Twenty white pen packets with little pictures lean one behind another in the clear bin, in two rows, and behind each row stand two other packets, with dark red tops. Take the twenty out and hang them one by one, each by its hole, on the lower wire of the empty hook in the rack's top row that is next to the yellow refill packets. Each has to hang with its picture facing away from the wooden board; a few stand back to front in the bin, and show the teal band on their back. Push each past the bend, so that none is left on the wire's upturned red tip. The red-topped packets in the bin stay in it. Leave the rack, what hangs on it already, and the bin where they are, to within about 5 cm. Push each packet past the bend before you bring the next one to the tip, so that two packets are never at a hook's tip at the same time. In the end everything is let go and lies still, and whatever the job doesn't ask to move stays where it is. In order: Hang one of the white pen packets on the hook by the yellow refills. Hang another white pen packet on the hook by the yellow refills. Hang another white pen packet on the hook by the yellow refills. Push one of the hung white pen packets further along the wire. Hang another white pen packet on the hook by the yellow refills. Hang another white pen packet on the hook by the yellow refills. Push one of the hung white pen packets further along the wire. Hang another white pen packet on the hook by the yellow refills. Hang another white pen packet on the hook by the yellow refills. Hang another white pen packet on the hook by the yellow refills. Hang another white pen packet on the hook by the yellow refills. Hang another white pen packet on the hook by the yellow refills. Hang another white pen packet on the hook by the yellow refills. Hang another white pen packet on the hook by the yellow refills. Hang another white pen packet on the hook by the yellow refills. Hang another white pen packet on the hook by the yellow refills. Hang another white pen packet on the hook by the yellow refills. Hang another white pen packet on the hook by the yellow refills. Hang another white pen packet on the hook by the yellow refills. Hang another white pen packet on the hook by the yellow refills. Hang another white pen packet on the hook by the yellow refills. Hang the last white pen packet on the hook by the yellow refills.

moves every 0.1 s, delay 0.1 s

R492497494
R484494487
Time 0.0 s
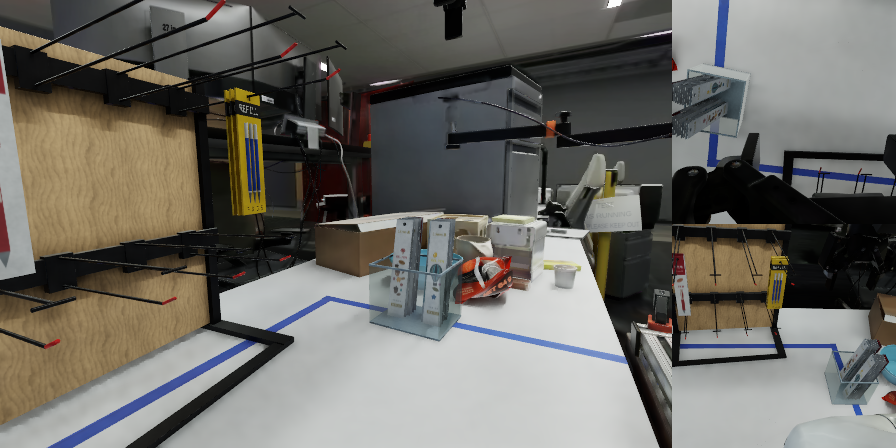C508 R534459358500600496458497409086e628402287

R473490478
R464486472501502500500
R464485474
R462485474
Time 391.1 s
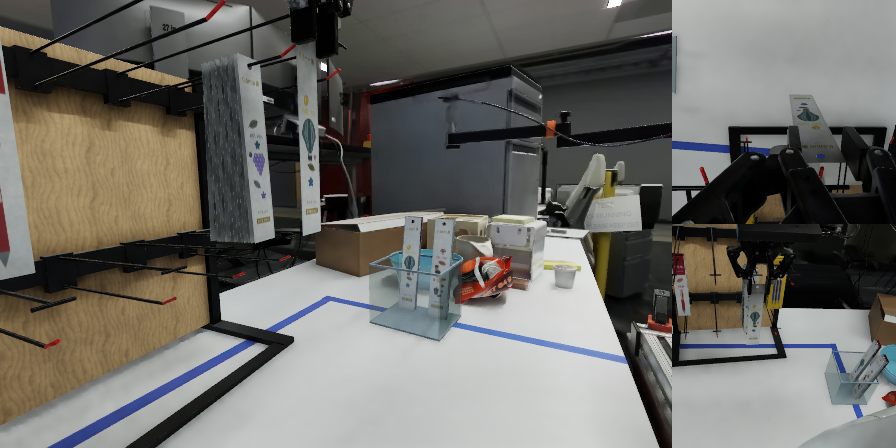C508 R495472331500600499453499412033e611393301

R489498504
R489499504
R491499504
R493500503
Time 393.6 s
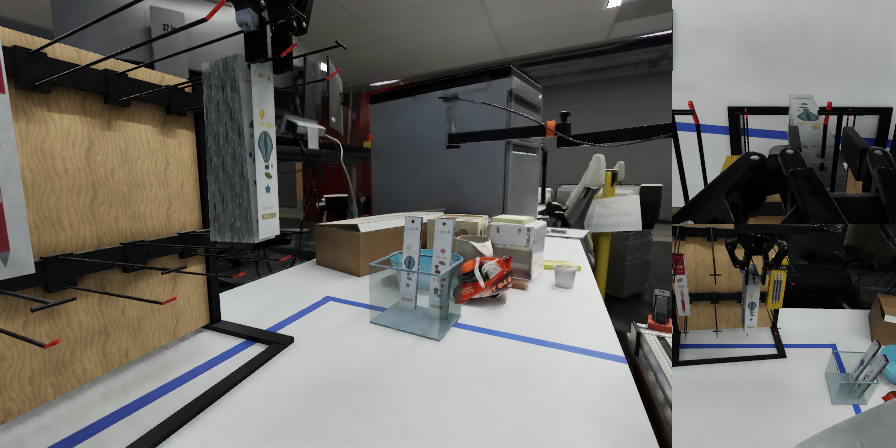C508 R483474338499600500453500412033e599391305

R493501501500499499520
R494501501500499499520
R494501501500500499520
R496503499499500499514
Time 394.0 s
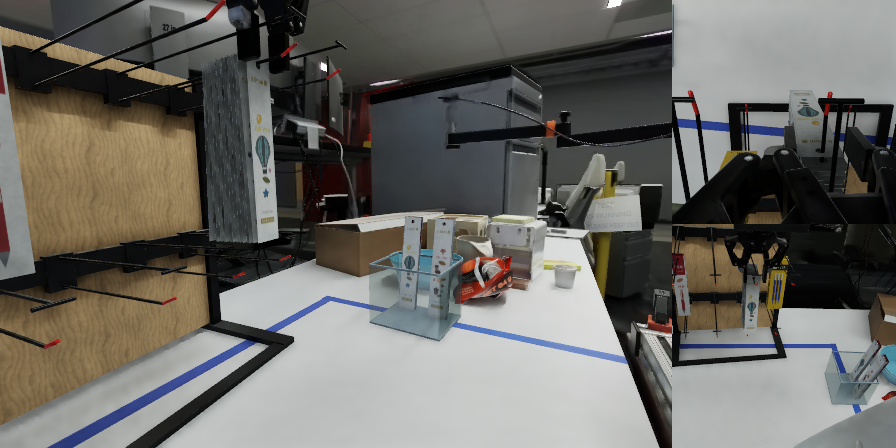C508 R482472338499600501454500411047e598391306

R500507498499500498506
R503507497
R513505492
R522501488
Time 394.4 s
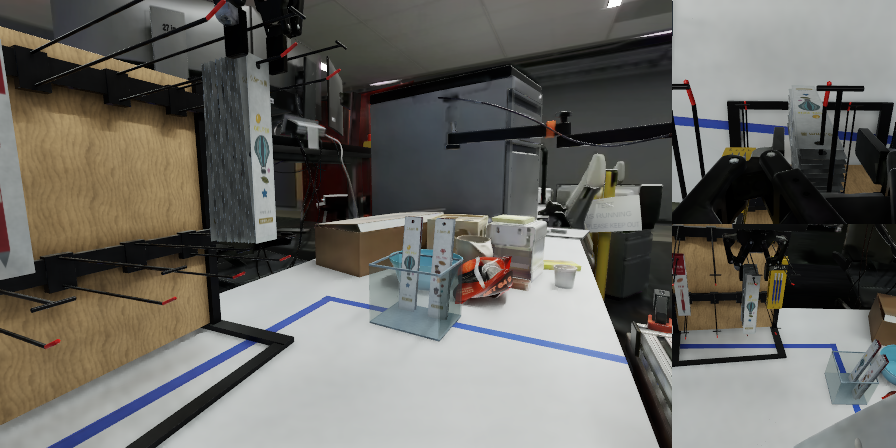C508 R481474338500600501454500411053e597391306

R535499481
R548498476
R551497475
R556497476499506501500
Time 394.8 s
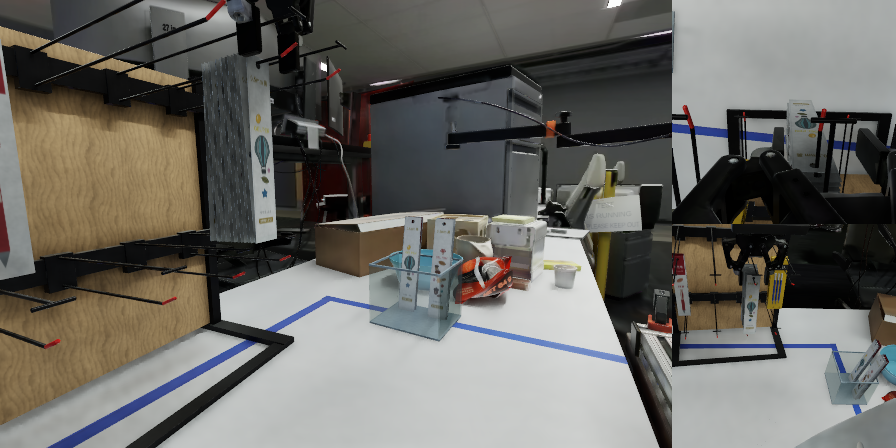C508 R487474335501600501455501411053e602392304

R559499478499511501500
R556502480498513500500
R557506486498517500500
R558509493498521500500
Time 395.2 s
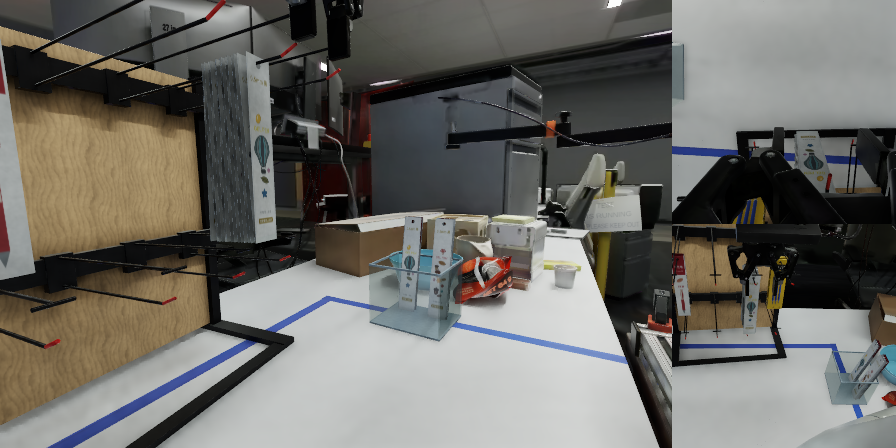C508 R500473331502600501448502415053e614394300

R550510497498519500500
R549512505497521500500
R547515511496522500500
R541514511496520500500
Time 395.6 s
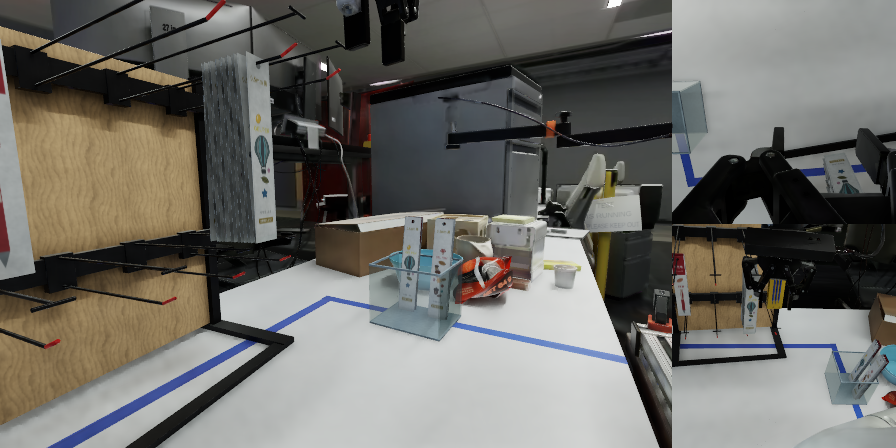C508 R512475334503600500433502426053e623398296

R540516515496521500500
R539516518496523500500
R535515516497520500500
R535515520497521500500
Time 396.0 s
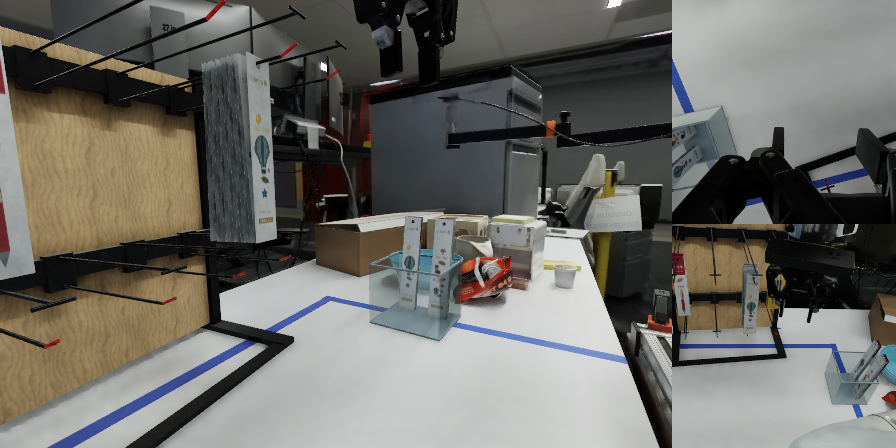C508 R521479341504600497420501440053e626400292

R534516523498522500500
R530515520498520500500
R529516525499521500500
R528518529499522500500
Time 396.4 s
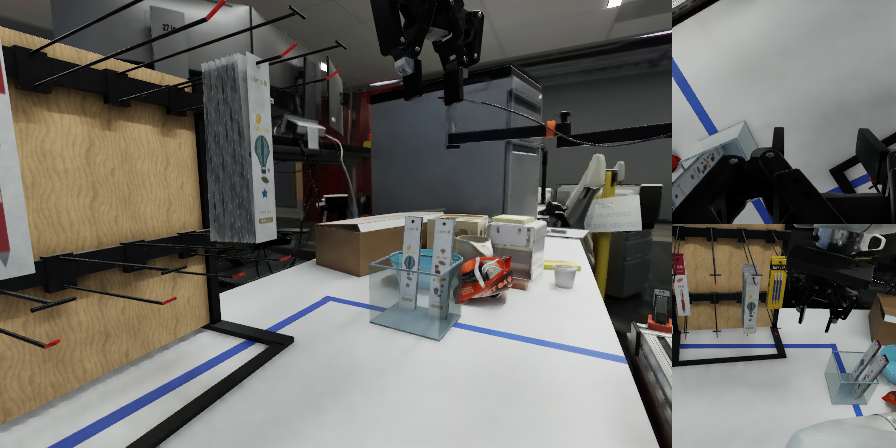C508 R528482349504600493411500455053e626400289

R523516526500520500500
R521518530499521500500
R518519534499522500500
R515518531499519500500
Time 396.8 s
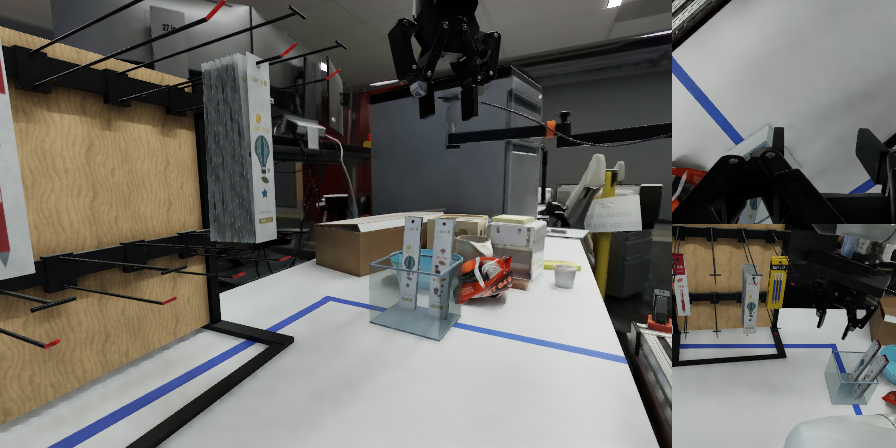C508 R535486358503600491404500473053e624400288

R514520534499520500500
R513520537499522500500
R510517532499520499500
R510516536499521499500
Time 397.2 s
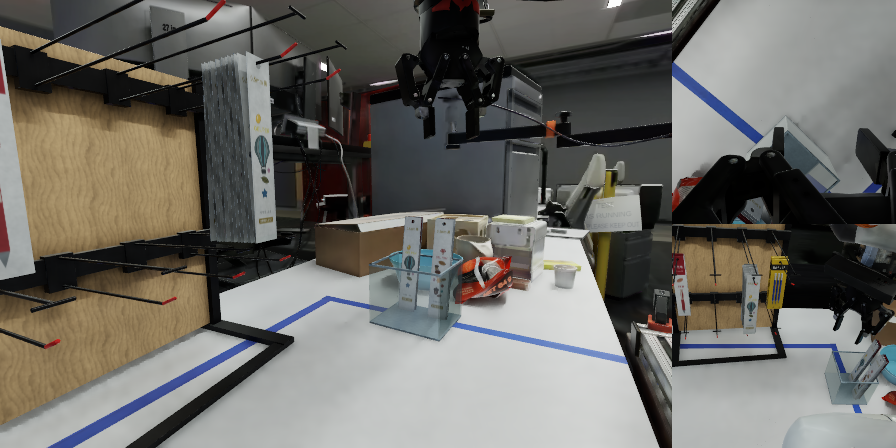C508 R539491368500599489400499491053e619397290

R508515540498522499500
R506512536499519500500
R506514539498521500500
R505515541498522500500
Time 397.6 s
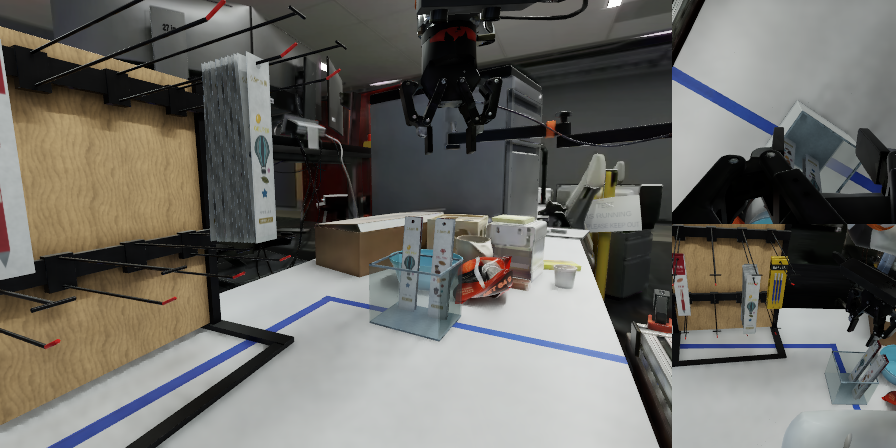C508 R541494377499599488400500507053e613395294

R504513535498520500500
R503517535497521501500
R502520536497523501500
R501518530497520502500
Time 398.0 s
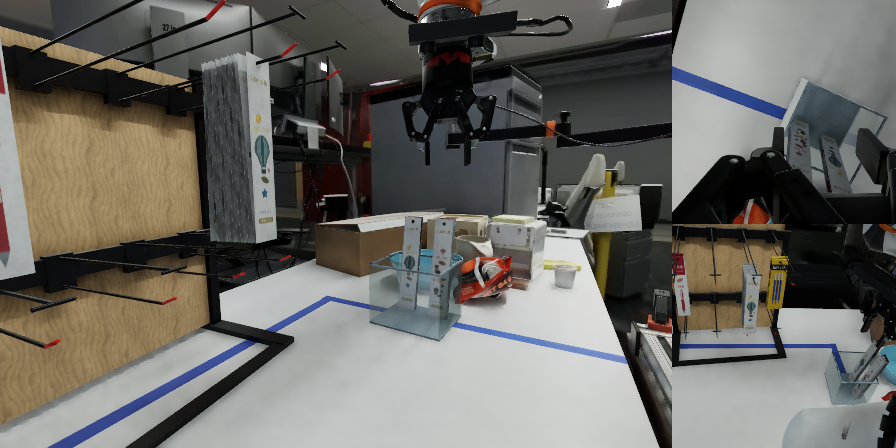C508 R544499390497599487404501527053e606392302

R502524529497521502500
R501527526497522502500
R501527524497521502500
R501526518498517502500
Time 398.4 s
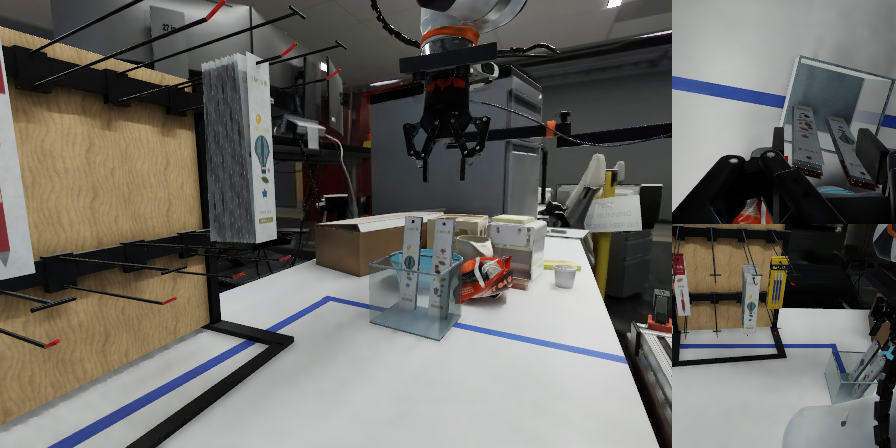C508 R546506398494599486410501544053e600391310

R500523513498514502500
R499520508499512502500
R499516506499510502500
R499512504499509503500
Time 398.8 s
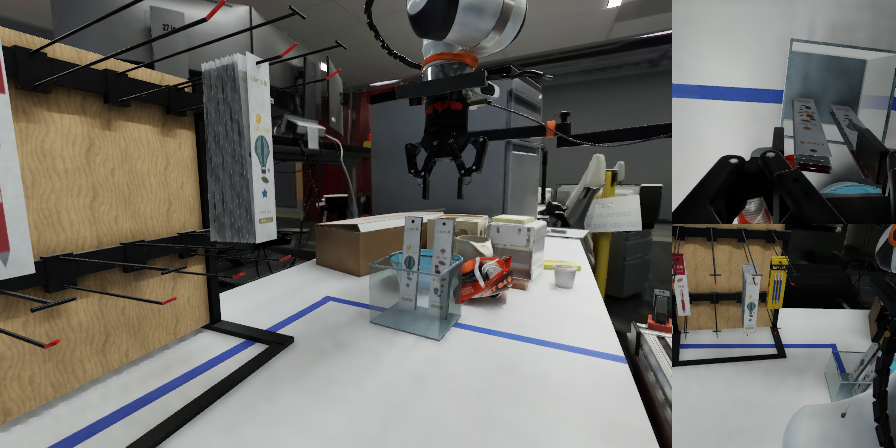C508 R546513402493599485415502552053e596391315

R499510503499508503500
R499509502499507503500
R499509502499507502500
R499509501499507502500
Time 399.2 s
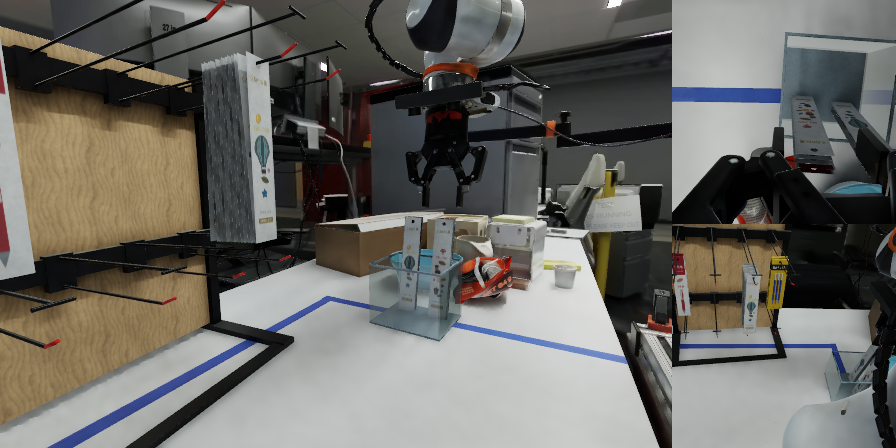C508 R547516403492599485416502555053e594392317

R499507501500507502500
R499505500500506502500
R499502499500505502500
R499501498500505503500
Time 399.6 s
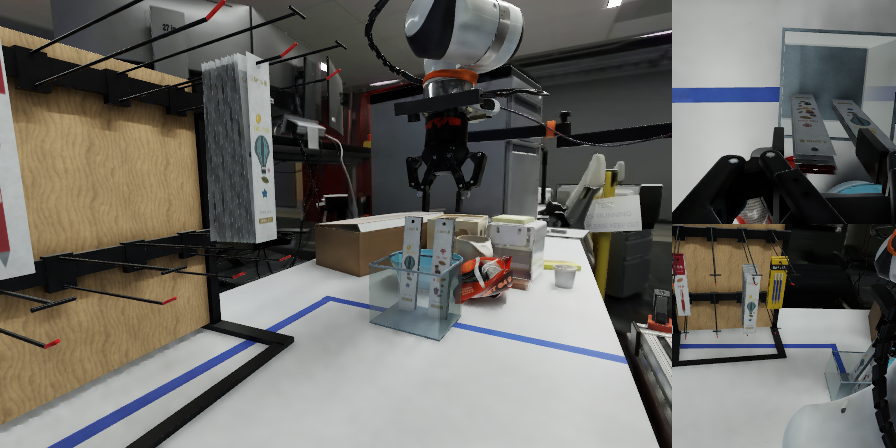C508 R547518404492599485417502556053e593392319

R498500498500505503500
R498500498500504503500
R500500497499503502500
R500500496
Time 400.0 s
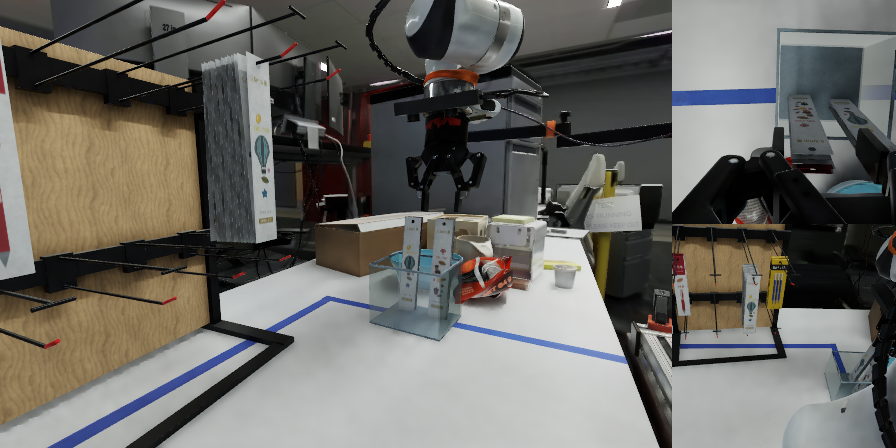C508 R547518404490598485419500559053e593392319

R500501496
R500500496
R500500497
hold
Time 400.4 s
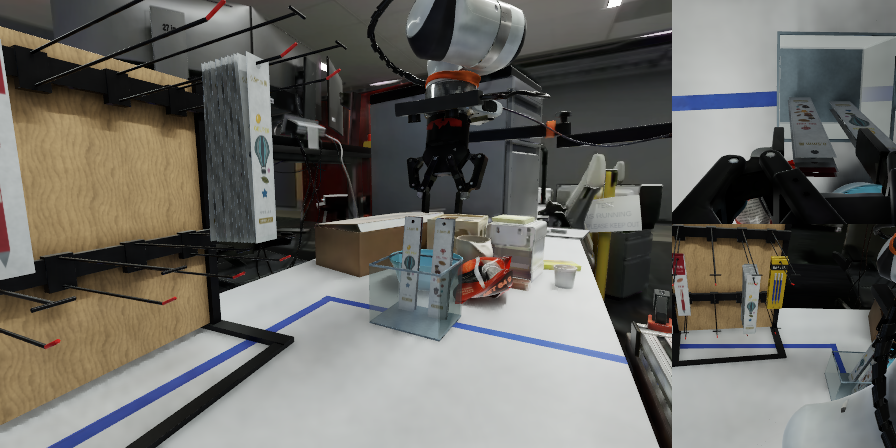C508 R547518403489598484420501559053e593392319

R500498499
R499498499
R499498499
R500498499
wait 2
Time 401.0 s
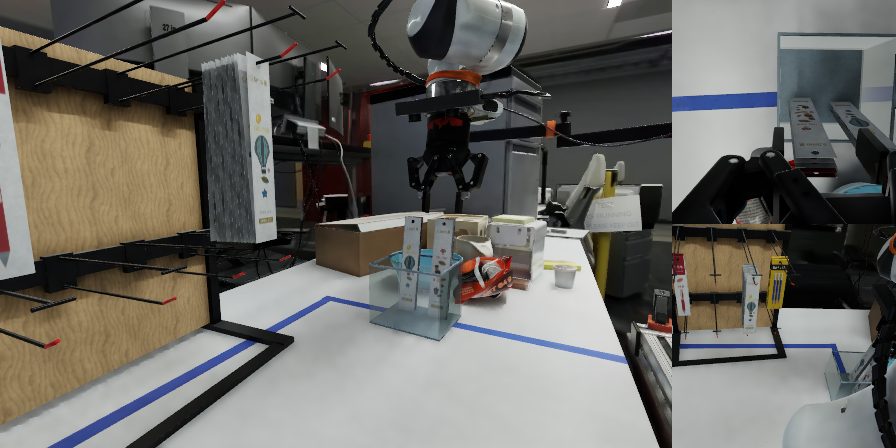C508 R547518403489598485420500559053e593392318

hold
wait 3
R500506501
R500510501
R500513501
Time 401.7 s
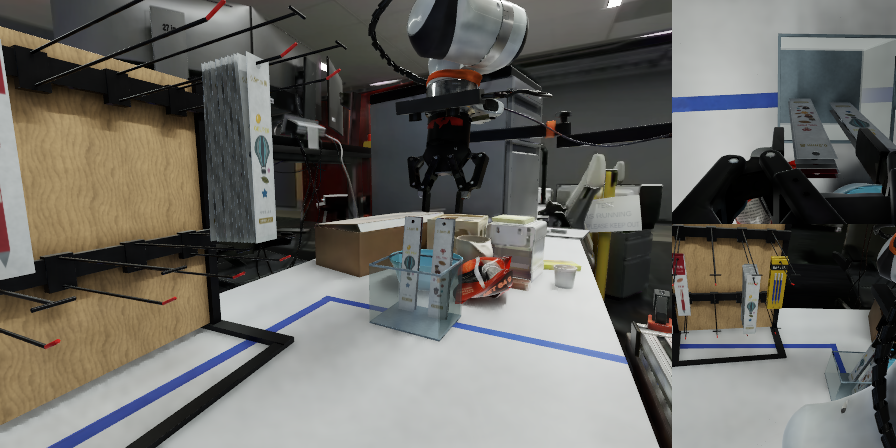C508 R547518403489598485420500559053e593392318

R500512502
R500512504
R501512506
R501513507
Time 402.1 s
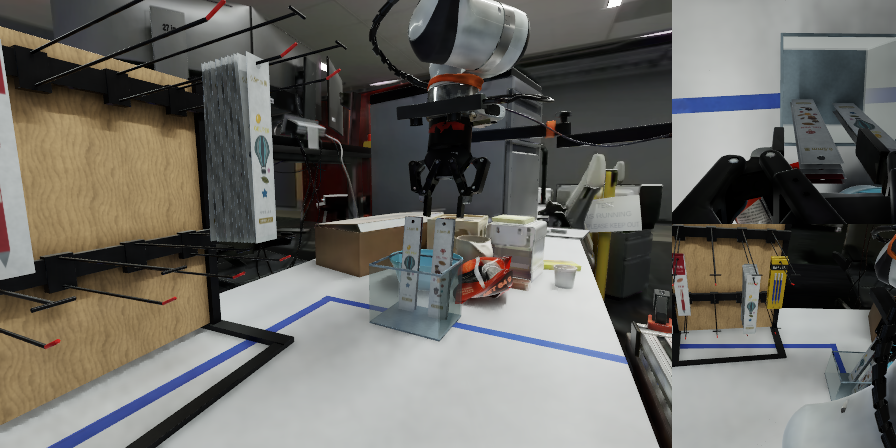C508 R547520402489598485420500560053e593392319

R502514508
R502513507
R502510507
R502508506
